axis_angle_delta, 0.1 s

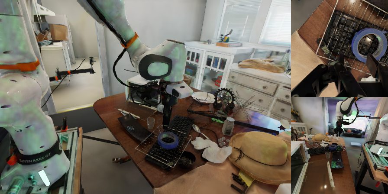R 476 -14 201, -2 3 -100, 50 86 2, 43. Camera 214 -483 593, 30 85 -44, 95 -33 1

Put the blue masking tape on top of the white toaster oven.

position: 3.0 0.7 -7.1; rotation: -0.27 -0.17 -0.95 4.8; gripper: 4.4
